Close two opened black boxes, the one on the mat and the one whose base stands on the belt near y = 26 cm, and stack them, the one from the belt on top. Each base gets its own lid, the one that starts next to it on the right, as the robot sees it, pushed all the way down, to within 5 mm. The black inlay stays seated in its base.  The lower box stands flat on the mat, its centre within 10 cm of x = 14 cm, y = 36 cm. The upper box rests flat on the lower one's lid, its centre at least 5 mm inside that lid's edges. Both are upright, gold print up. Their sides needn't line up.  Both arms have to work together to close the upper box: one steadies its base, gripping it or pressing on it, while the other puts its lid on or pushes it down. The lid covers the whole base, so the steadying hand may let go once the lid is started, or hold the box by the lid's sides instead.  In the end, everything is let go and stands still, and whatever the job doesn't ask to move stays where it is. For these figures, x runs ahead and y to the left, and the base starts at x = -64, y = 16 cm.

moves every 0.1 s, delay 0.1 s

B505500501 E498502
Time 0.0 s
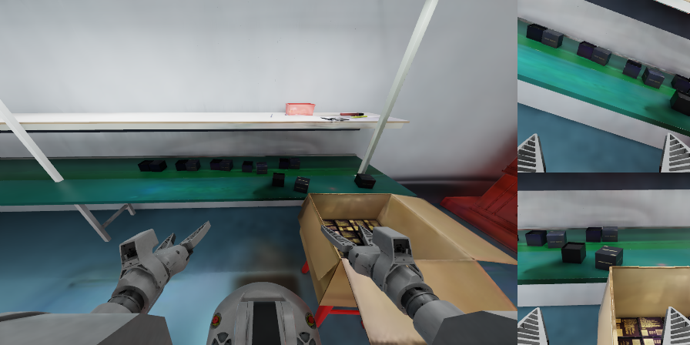C530 R571606340499536593600501500119e549566178 L439608338501538593594468512119e455564176 E500530

B510500500
B515501500
B519501500
B521501500
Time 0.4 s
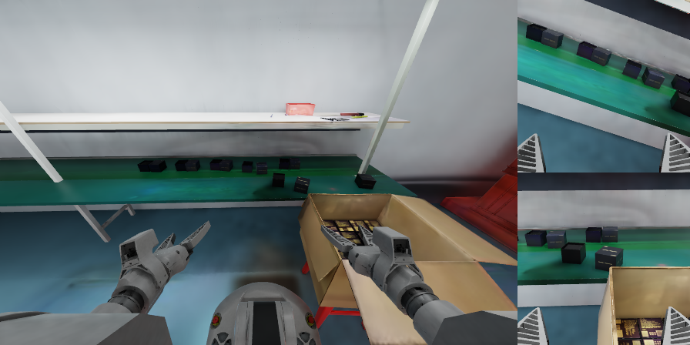C530 R572605340499536593600501500119e550564177 L440607338501538593594468512119e456563175 E500530

B522501500
B522501500
B522502500
B522502500
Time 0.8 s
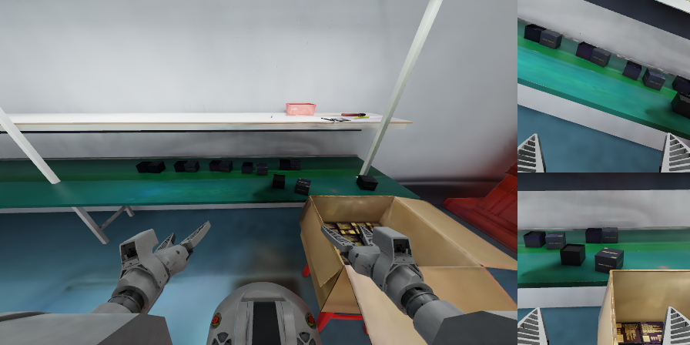C530 R570606343499536593600501501119e549566179 L438609340500538593594468513119e455564177 E500530

B522502500
B522502500
B522503500
B521503500
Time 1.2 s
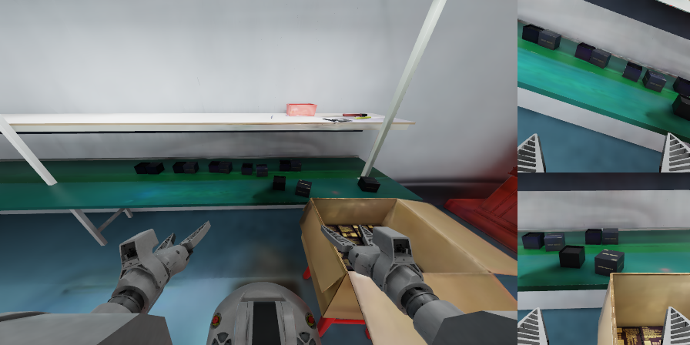C530 R572604339500536593600501499119e549563176 L440606338501538593594468512119e455562175 E500530

B521503500
B521503500
B522503500
B522503500
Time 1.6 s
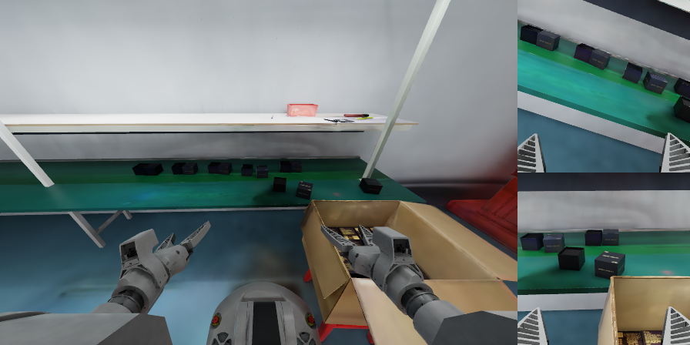C530 R573604340500536593600501500119e550564177 L441606338501538593594468512119e456562175 E500530

B522503500
B522503500
B522503500
B522503500
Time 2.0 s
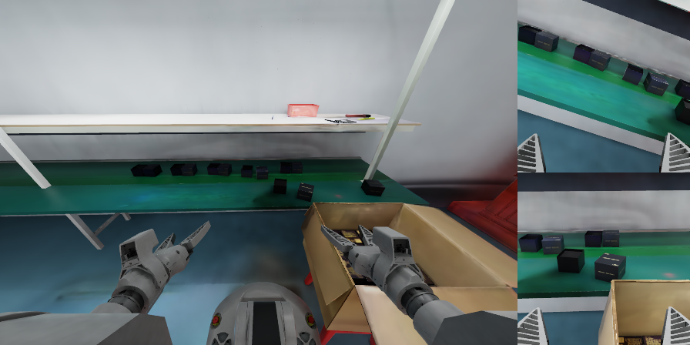C530 R575600337499536593600501500119e553559174 L443602335501538593594468512119e459558172 E500530

B522503500
B522503500
B522503500
B521503500
